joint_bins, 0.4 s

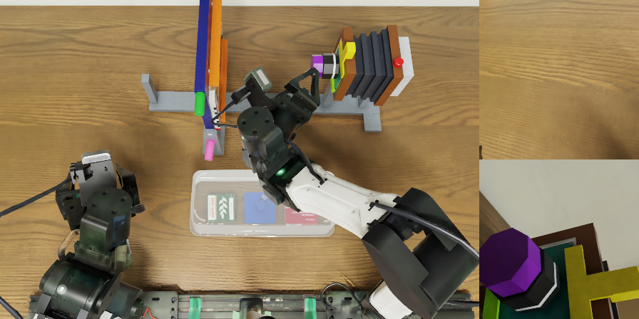R joints 43 100 54 34 71 -60, 408 -95 223, 87 -49 -8, -9 -31 95, 67. L joints -21 29 33 -38 -39 -8, 227 279 220, 82 37 -44, 29 -93 -24, 69. Camera 22 31 890, 33 -1 -94, 0 -100 1

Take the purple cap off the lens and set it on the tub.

127 174 123 245 129 36 182 215 139 136 135 195 144 188
